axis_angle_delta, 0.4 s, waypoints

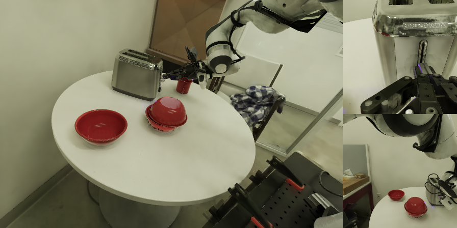R 782 -103 125, 67 58 -46, 65 -76 -2, 0. Camera 174 413 455, 57 -60 -56, -59 -78 23

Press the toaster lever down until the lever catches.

position: -0.1 -0.1 -3.4; rotation: -0.52 -0.38 0.77 1.9; gripper: 0.1
